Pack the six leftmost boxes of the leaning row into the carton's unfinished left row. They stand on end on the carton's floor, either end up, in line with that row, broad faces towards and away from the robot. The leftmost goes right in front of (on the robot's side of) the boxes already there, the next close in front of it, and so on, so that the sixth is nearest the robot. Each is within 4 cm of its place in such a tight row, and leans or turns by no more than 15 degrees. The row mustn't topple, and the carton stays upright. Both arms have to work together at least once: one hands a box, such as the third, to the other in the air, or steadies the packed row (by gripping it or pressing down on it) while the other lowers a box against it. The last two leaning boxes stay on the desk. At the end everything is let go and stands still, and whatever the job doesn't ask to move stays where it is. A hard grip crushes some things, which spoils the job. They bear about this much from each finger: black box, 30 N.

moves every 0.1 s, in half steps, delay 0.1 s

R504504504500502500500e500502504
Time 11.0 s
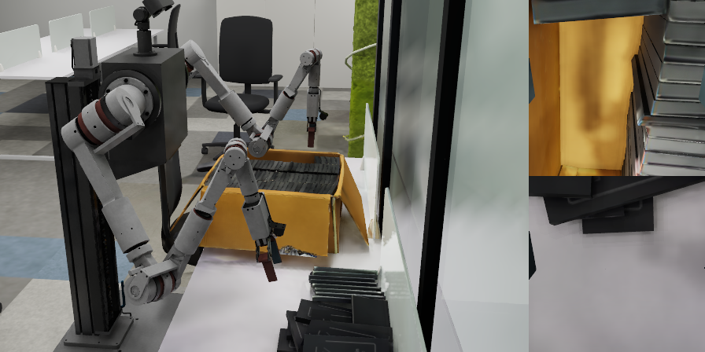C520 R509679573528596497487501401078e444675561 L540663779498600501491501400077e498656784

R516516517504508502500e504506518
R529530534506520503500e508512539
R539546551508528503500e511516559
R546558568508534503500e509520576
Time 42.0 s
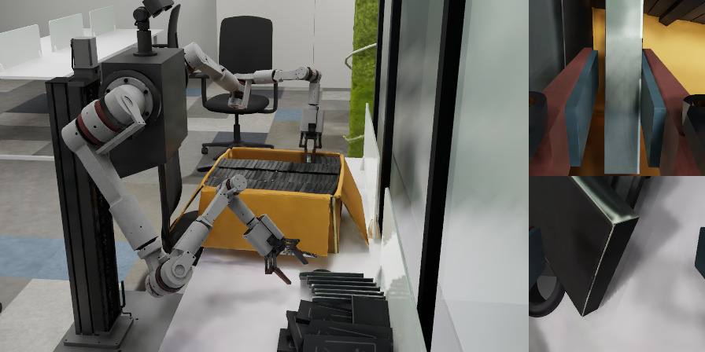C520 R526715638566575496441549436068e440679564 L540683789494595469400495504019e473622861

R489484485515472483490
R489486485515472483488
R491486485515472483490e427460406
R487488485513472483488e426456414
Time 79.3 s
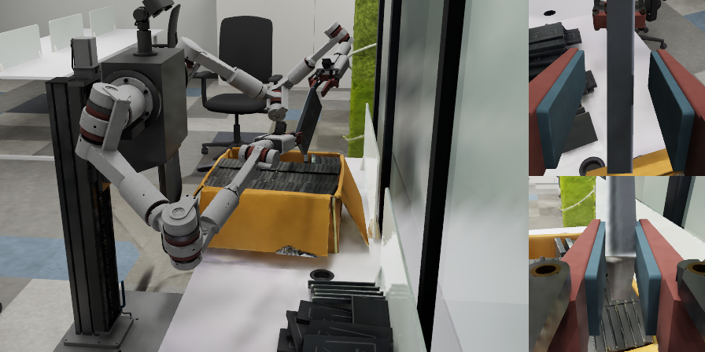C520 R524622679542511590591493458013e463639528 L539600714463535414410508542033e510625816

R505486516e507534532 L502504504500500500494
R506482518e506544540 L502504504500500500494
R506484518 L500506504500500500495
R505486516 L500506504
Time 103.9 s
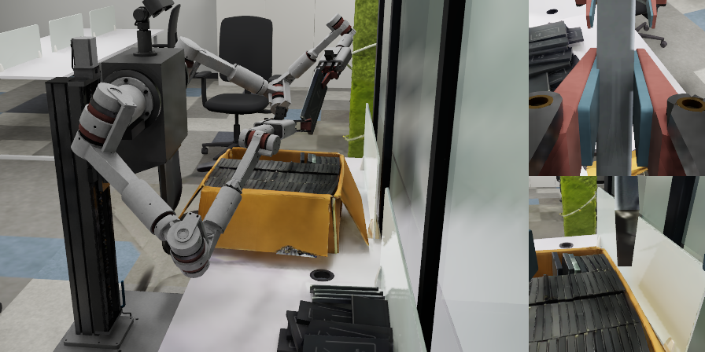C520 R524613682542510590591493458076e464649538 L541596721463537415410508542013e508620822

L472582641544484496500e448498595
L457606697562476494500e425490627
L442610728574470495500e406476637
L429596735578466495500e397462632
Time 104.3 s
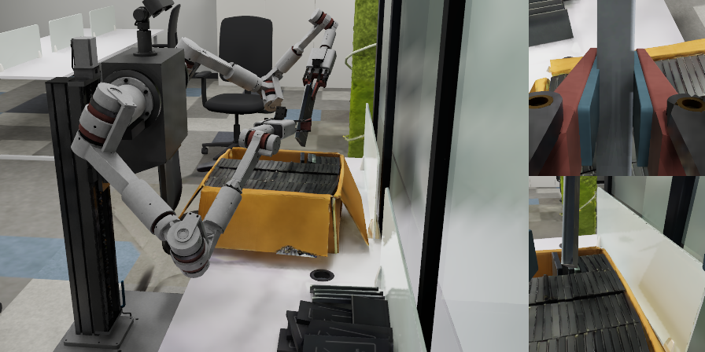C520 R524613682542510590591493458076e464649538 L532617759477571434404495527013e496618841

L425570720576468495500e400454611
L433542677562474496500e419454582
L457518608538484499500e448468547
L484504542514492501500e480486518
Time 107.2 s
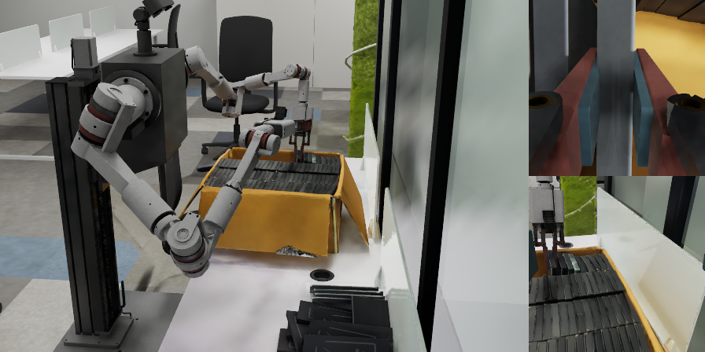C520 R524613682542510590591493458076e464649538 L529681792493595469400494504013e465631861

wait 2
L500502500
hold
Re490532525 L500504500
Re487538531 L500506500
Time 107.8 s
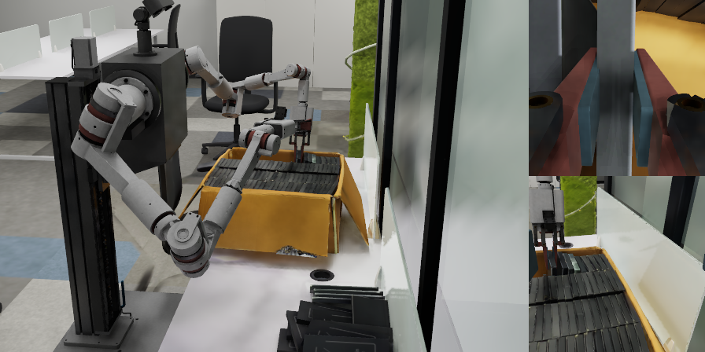C520 R525612681542510590591492458076e464650538 L530681792494595469400495504013e465631861

L500506500
L500506500
L500504500
Re489534529 L500504500
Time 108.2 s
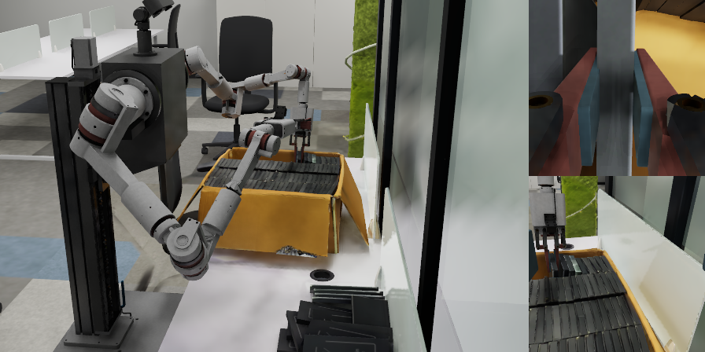C520 R524612682542510590591493458076e463653541 L530682792494595469400495504013e465632861

Re487536531 L500506500
L500506500
L500506500
L500506500
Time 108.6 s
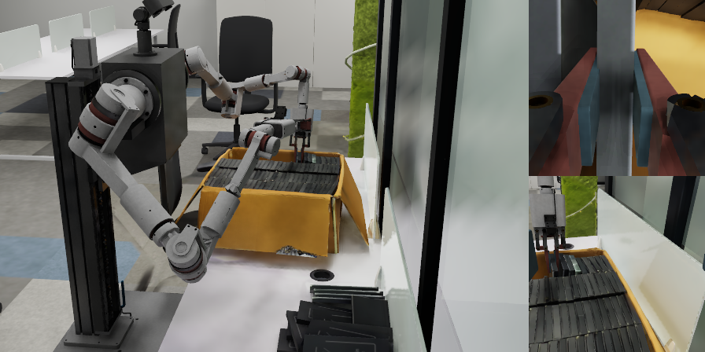C520 R524612682542510590591494458076e462657544 L530683792494595469400495504013e465632861

Re492522521 L500506498
Re492522521 L500506498
L500500500
L500500500
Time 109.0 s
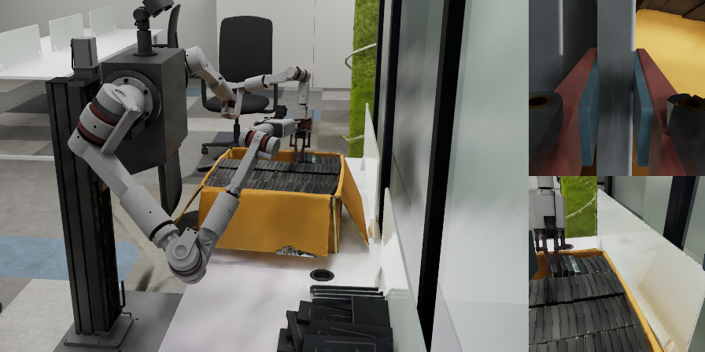C520 R524612682542510590591493458076e461658546 L530683792494595469400495504013e464633861

L500500500
hold
R500500500520504542500 L498500500500500500514
R500500500540510583500 L496500500500500500506
R498498502544510592500
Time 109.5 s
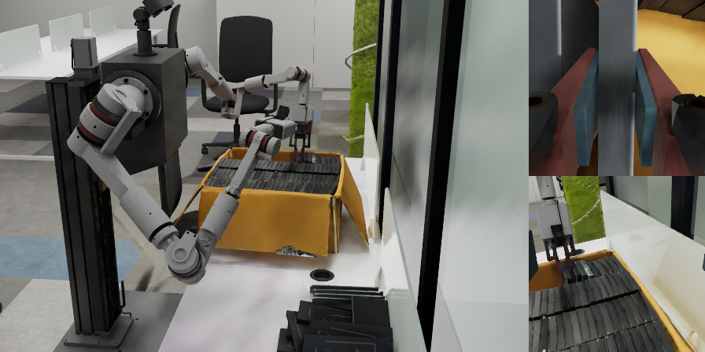C520 R525612681542510590586528456076e460662551 L529684792493595469400494504019e464633861

R498498502544510592500
R500498500544510592500
R500498500544510592500
R500498500546512592500
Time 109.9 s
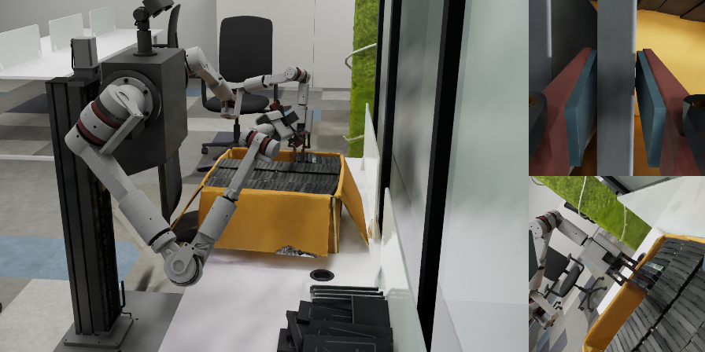C520 R525612682542510590547583469076e458668559 L529684792493595469400494504019e464633861

R500498502546512592500
R498500502525506552500
R498498500505500510500
hold
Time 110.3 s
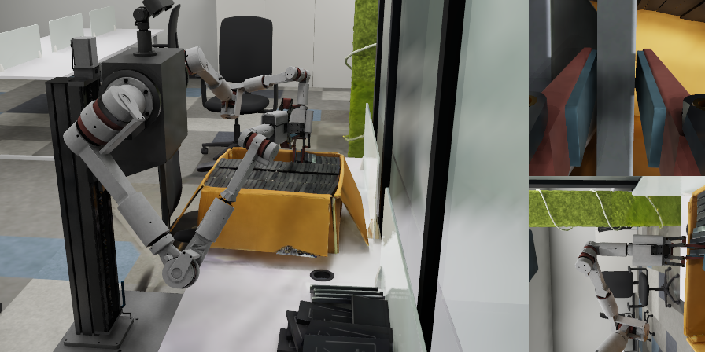C520 R525612682543510590499599490076e455673568 L529684792493595469400494504019e464633861

hold
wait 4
R502514504496500502500e502500502
R509552513487502509500e506498503
R516604521476504520500e510496505
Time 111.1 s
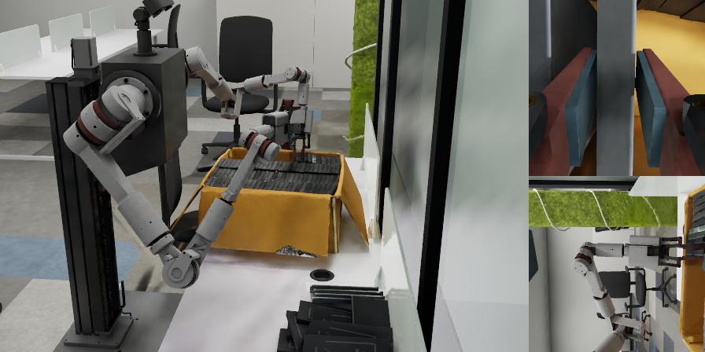C520 R525615682543513590497599487076e455673569 L529684792493595469400494504019e464633861

R520652520464508527500e517494507
R523690508453514532500e521490508
R523712486443520535500e527488512
R522720454439528536500e529486511
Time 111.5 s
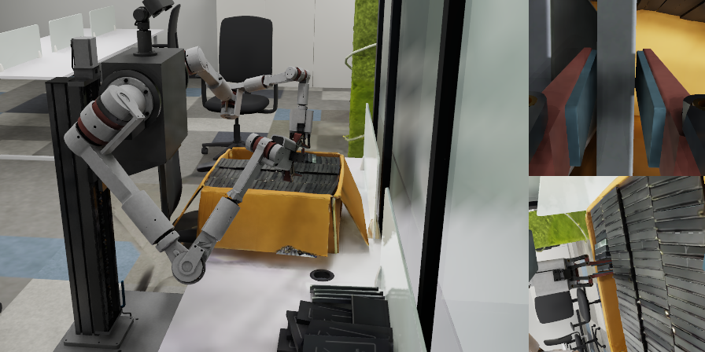C520 R530651684543548576473588460076e459672570 L529684792493595469400494504019e464633861

R521712420435536532500e529484509
R518692388432542526500e531484511
R518656364433546518500e529482509
R517616350437550510500e527482508
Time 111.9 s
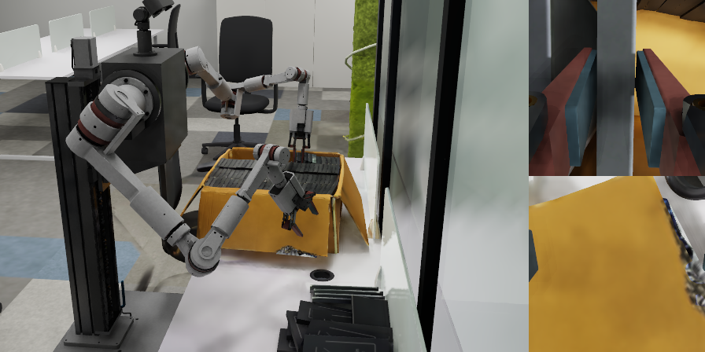C520 R535698659544587521437547438076e465668572 L529684792493595469400494504019e464633861

R515578350442548501500e525484508
R512544364451544494500e520484504
R508520385459538490500e518486502
R504504415469526491500e514490503
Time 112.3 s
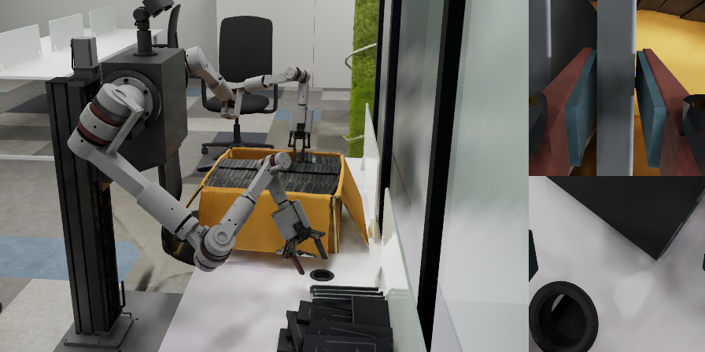C520 R538710629545585473418527449076e470665574 L529684792493595469400494504019e464633861

R502498454483514493500e508494501
R503500484494506497500e502498502
hold
hold
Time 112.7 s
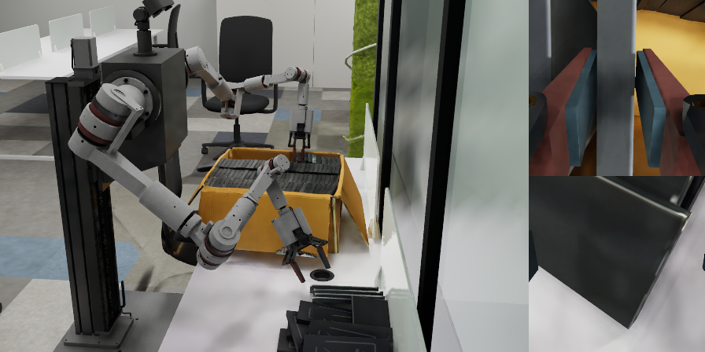C520 R538710623545581463416525452076e471664573 L529684792493595469400494504019e464633861

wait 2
R499520490e489506491
R497562470e469518473
R495570464e465518469
R494538478e482510483
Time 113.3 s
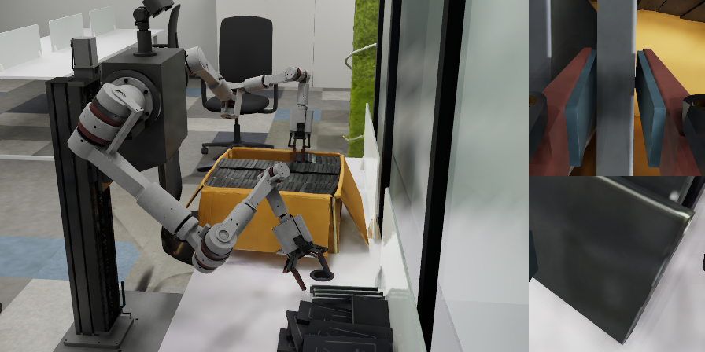C520 R538719620545581464416525452076e468666571 L529684792493595469400494504019e464633861

R497510494
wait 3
R500502498
R500504496
R500504498e477520512
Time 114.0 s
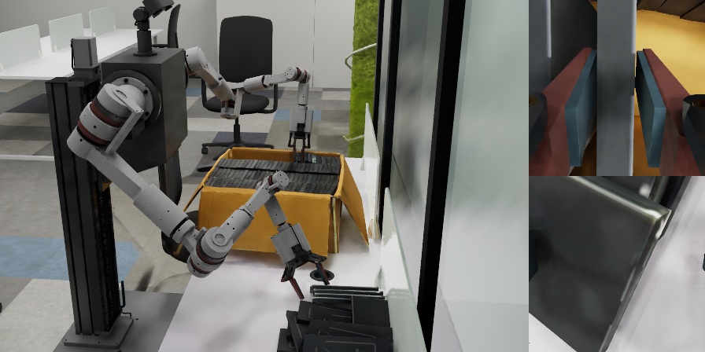C520 R537720619545581463416525452076e465668570 L529684792493595469400494504019e464633861

R500504496e471526517
R496508498
R498506498
R500504498
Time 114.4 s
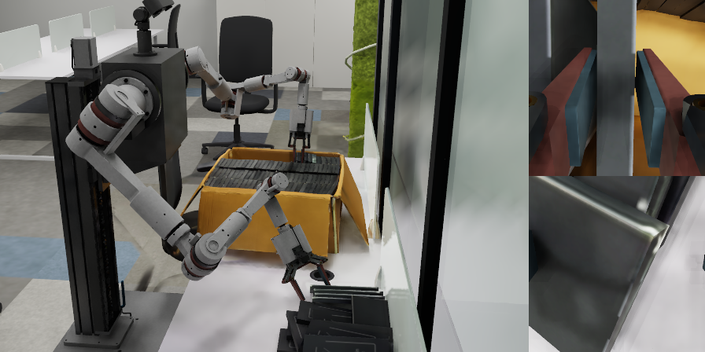C520 R538720618546581463416526453076e463670571 L529684792493595469400494504019e464633861

R500500500
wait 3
R496502498
R492504499
R482504500
R474502500e468522507
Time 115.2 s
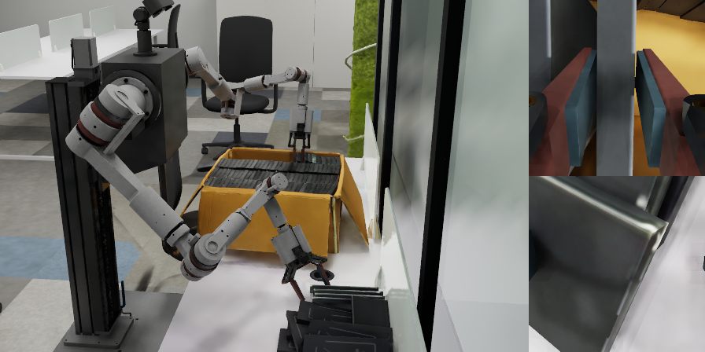C520 R537721618546581463416526452077e461671571 L529684792493595469400494504019e464633861

R470502501e463526509
R466504503
R470504503
R472502501
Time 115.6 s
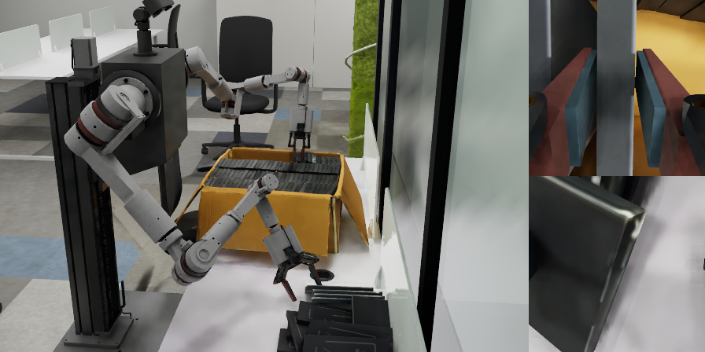C520 R532721618546581463416526453077e456674571 L529684792493595469400494504019e464633861

R470502501
R482488504507488493500e459514474
R497472506515474485500e445510443
R494476497517470482494
